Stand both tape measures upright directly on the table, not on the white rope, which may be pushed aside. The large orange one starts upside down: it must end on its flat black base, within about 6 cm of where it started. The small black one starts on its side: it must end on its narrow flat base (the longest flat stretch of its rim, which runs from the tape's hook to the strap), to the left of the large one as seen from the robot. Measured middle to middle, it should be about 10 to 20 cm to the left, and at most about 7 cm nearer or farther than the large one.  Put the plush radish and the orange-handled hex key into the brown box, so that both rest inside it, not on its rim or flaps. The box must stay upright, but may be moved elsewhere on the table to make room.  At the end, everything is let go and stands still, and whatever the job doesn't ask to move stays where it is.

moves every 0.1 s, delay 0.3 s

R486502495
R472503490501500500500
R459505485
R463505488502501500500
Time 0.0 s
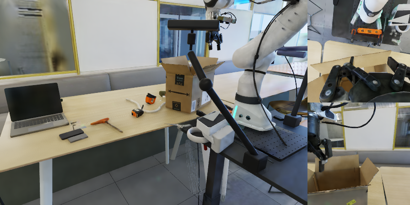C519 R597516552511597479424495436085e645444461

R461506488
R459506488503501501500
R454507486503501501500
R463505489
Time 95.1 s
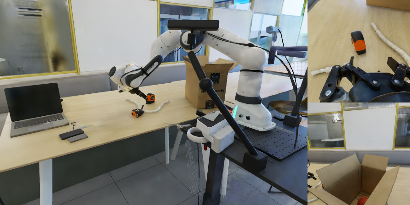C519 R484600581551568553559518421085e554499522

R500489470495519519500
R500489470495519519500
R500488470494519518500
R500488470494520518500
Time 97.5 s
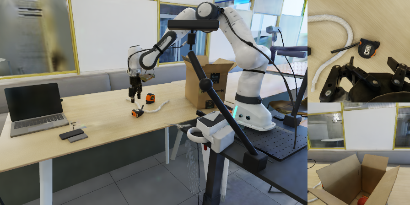C519 R473597543501600499464499407085e574470531

R500505498
R499503498
R499501498
R499501498
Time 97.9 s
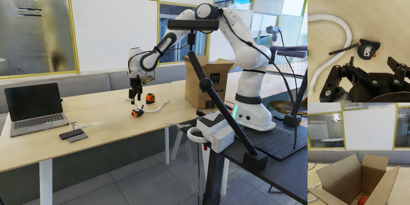C519 R473599543500600498464498407085e573471531

hold
hold
hold
hold
hold
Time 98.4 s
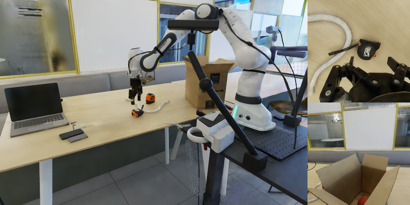C519 R472599543500600498463499407085e573471531

hold
hold
hold
R500513500
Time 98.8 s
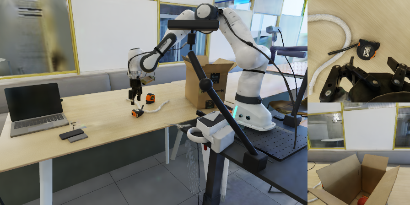C519 R472600542500600499464500407085e573472531

R499527500
R499536500
R498541500
R497537501
R495531503
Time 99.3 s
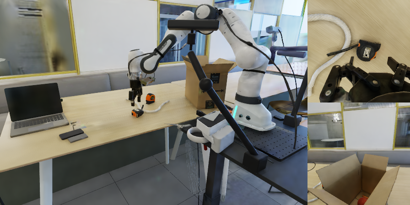C519 R473604542500600499464499407085e572474532

R493524504
R493520505
R493516505
R494514505
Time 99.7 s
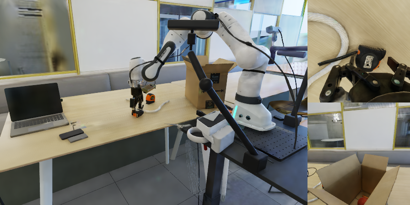C519 R474615541501600498464499407085e569479533

R494509505
R494506504
R494503504
R495501505
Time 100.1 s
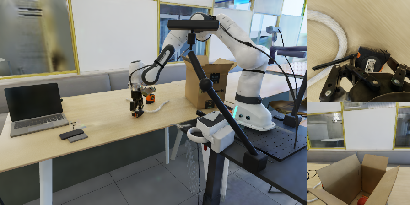C519 R474619541501600498464498407085e567482534

R495501505502501500460
R496501505502501500460
R496501504501500500460
R497501501500500500460
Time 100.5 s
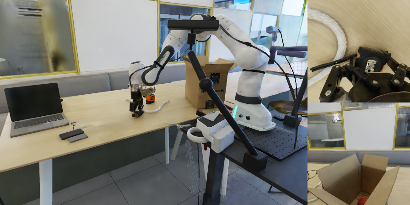C519 R473619541500600498464499407083e567483534

R499501501500500500460
R500501501500500500460
hold
hold
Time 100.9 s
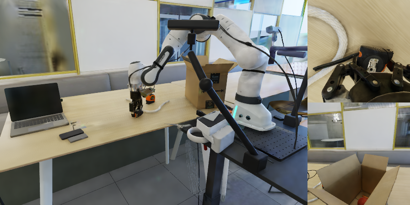C519 R472619542500600500463500407073e566483533

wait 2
R501496500500508500490
R501491501500515500490
R501489501500521500490
R501486501499524500490
R501485500499526500490
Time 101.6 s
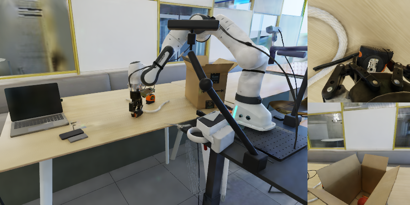C519 R472619542500600500458500409073e566483533

R501484500499526500490
R501484499500527500490
R501484498500527500490
R502486498500527500490
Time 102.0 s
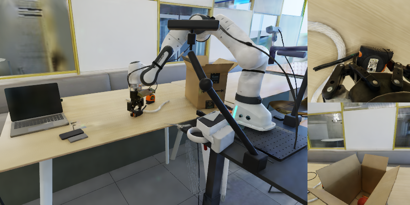C519 R472619543500600499438500422073e566483532

R502487497500527500490
R502490497500527500490
R502491497500527500490
R503491497499519500490
